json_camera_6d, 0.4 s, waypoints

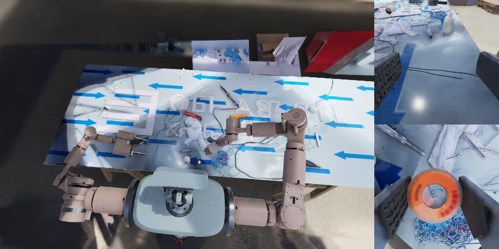R 140 145 1293, -22 25 94, 76 -56 33, 47. L -260 145 1307, 93 24 28, -8 87 -48, 80. Camera 1301, 2 -48 -88
{"right": {"position": [0.140, 0.145, 1.293], "rotation": [-0.612, -0.788, 0.065, 0.759, -0.562, 0.328], "gripper": 0.047}, "left": {"position": [-0.260, 0.145, 1.307], "rotation": [0.358, -0.430, -0.829, -0.076, 0.871, -0.485], "gripper": 0.080}}

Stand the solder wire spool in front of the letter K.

{"right": {"position": [-0.022, 0.127, 1.308], "rotation": [-0.611, -0.789, 0.066, 0.760, -0.560, 0.330], "gripper": 0.040}, "left": {"position": [-0.257, 0.147, 1.307], "rotation": [0.356, -0.429, -0.830, -0.076, 0.872, -0.483], "gripper": 0.082}}
